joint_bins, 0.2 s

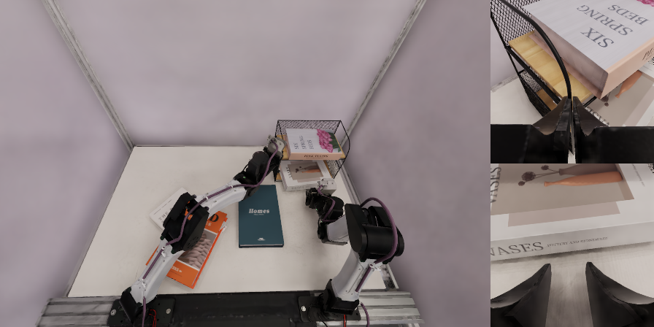R joints -7 108 27 69 -9 -1, 430 -336 47, 98 3 -20, 3 -100 -1, 35. L joints -45 140 115 25 -5 -1, 521 -182 192, 77 -64 -4, -64 -77 0, 4. Camera -68 1 836, 64 -4 -77, -2 -100 3

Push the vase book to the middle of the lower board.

129 134 140 122 129 128 105 128 128 128 128 128 128 0
